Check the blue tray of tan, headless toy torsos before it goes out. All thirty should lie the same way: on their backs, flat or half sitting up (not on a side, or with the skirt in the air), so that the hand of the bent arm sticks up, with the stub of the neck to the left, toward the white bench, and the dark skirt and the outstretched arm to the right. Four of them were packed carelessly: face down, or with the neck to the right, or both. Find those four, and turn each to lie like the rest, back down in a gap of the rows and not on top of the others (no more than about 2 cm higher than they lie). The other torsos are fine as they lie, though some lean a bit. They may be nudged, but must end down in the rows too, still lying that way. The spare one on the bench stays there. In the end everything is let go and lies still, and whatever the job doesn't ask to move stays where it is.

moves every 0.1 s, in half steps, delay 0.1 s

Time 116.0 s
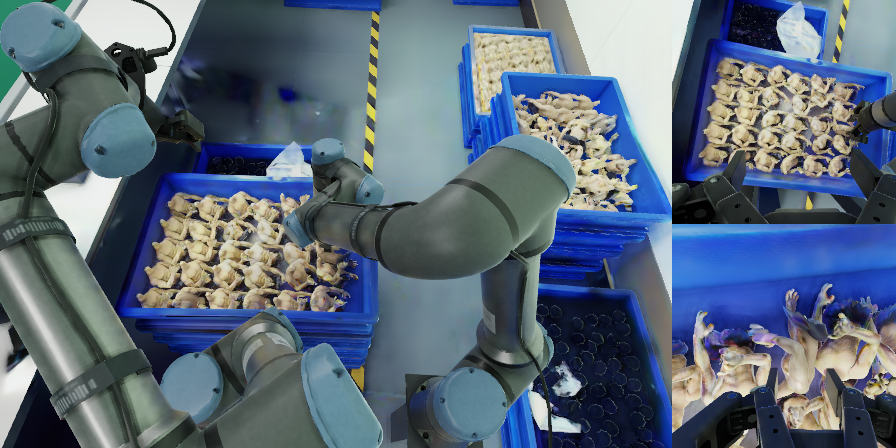C560 R497749380500597475486475404044 L429642372508595529598487513087

R500512496
R500510496
R501508497
R501508497
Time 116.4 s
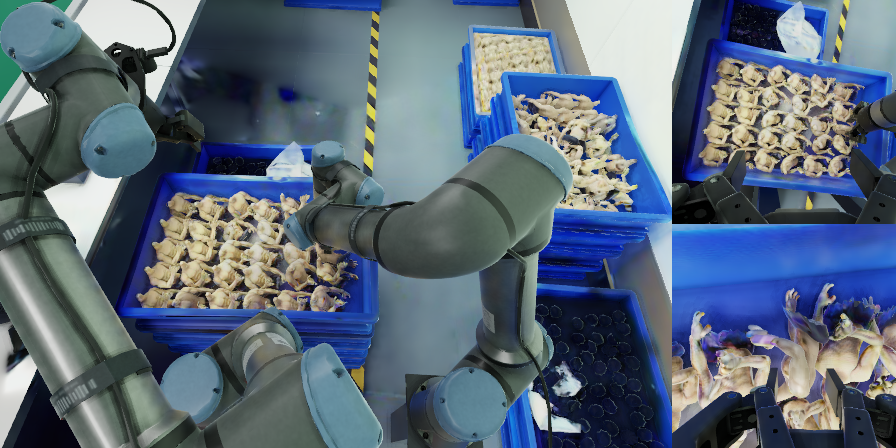C560 R497751379500597475486475404044 L429642372508595529598487513087

R501508497
R501508497
R499508498
R499506498
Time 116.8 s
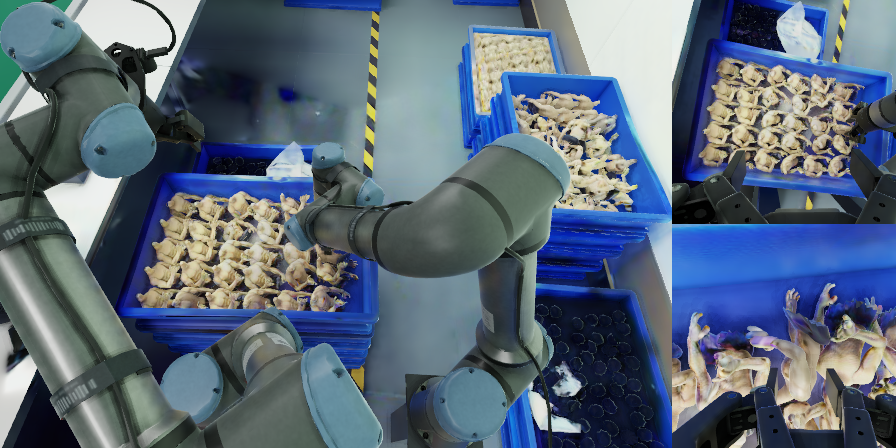C560 R497752379500597475486475404044 L429642372508595529598487513087

R501506497
R501506497
R501508497
R501506497
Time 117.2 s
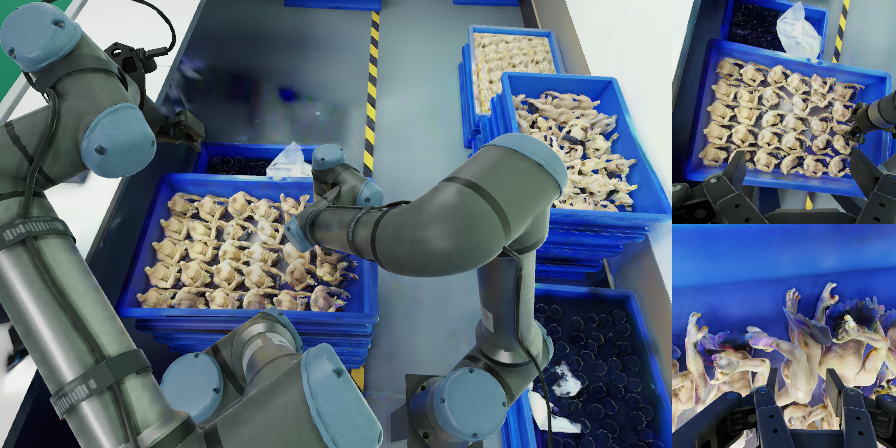C560 R497753379500597475486475404044 L429642372508595529598487513087

R500506496
R500506496
R499506498
R499504498
